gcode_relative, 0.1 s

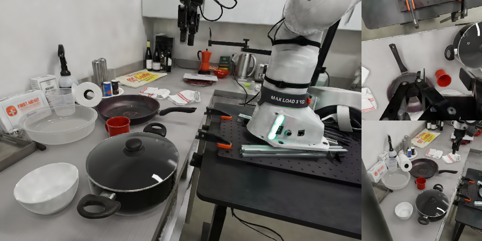R 307 -88 383, 0 11 -99, 17 98 10, 66. Camera 170 565 434, 18 -87 -46, -97 -24 7

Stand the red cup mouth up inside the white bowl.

G91 G1 X20.4 Y8.7 Z-13.4 A-0.2 B1.2 C0.3 S45.2
